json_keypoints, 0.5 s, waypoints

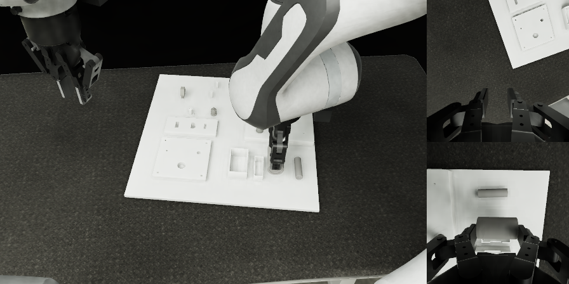R 419 -144 71, 0 -1 -100, -98 18 0, 55. L 420 200 257, 0 0 -100, -51 -86 0, 27. Camera -124 14 706, 67 -4 -74, -8 -100 -1
{"right": {"points": [419.3, -142.8, 191.4, 455.6, -151.3, 71.3, 382.2, -137.7, 71.4]}, "left": {"points": [419.7, 200.2, 376.8, 408.1, 179.9, 256.8, 432.2, 220.5, 256.9]}}

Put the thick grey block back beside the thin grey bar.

{"right": {"points": [418.7, -141.2, 172.8, 435.2, -144.3, 52.8, 401.2, -137.6, 52.9]}, "left": {"points": [419.5, 200.3, 376.9, 408.1, 179.9, 256.8, 432.2, 220.5, 256.9]}}
